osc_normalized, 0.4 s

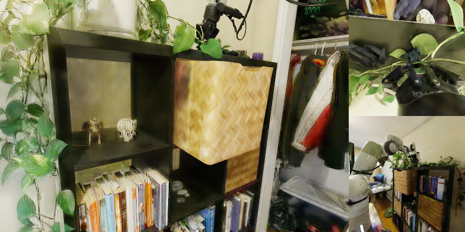R 721 31 412, 34 -1 -94, -5 100 -3, 29. Camera 75 690 257, 77 -60 -19, -61 -79 3

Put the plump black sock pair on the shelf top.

[-0.001, 0.000, 0.006, 0.000, 0.000, 0.000, 0.87]
